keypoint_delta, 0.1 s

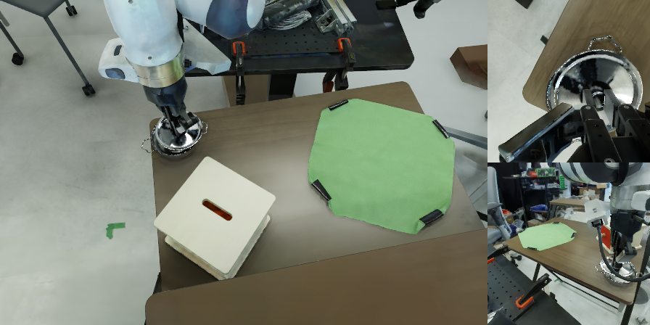R -133 581 385, 0 100 0, 65 0 -76, 18. Camera 642, 0 89 46, 100 -1 0

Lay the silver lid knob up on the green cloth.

R549480499513500487490500513
